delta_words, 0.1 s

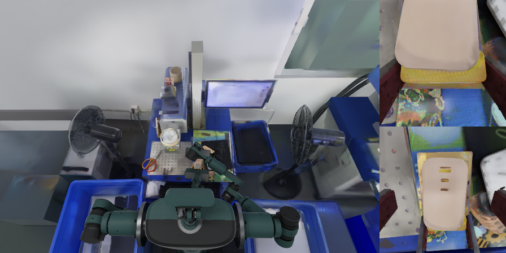R 31 1283 591, 2 98 17, 99 1 -13, 75. L 28 1341 536, 6 77 64, 99 1 -10, 54. Camera 1490, -2 83 55, 100 2 0

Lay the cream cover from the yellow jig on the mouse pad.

R down 23 near 2 tipaway 0 open 1 L close 40
